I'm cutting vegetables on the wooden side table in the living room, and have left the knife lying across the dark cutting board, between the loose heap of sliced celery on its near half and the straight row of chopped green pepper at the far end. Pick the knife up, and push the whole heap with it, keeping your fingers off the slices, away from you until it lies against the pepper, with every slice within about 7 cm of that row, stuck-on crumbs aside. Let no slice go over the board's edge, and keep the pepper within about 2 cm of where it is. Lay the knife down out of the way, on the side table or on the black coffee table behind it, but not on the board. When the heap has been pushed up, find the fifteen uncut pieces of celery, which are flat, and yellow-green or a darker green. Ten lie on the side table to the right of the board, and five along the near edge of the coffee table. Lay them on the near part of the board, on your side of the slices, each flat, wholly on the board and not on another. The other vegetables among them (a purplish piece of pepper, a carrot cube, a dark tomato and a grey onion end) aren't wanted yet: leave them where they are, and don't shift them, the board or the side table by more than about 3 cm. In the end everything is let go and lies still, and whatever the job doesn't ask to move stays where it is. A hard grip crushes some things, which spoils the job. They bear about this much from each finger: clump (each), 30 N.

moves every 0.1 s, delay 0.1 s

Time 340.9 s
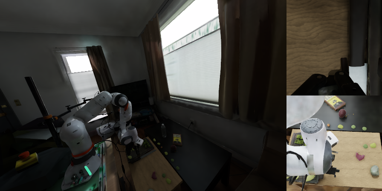C513 R446704429500600500466500594037e434535418

R500497500
R500497500
R500497499
R500497499
R500497499
R499498499
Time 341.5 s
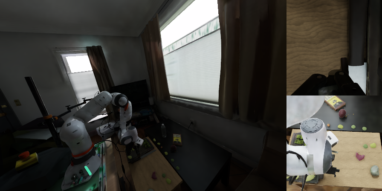C513 R446703429500600500466500594037e434535417

R498498499
R498499499
R497499499
R498499499
R498499499
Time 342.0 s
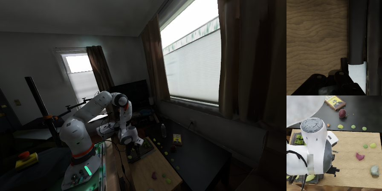C513 R446703429500600500466499594037e434535417

hold
hold
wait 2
R501509497499497500500
R502518493499494500500
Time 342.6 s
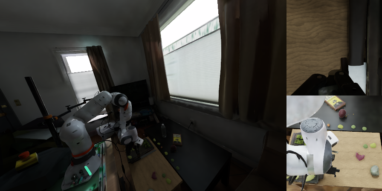C513 R446703429499600500466500594037e434535417

R503523493499494500500
R504527494500495500500
R506524495500497499500
R508521496
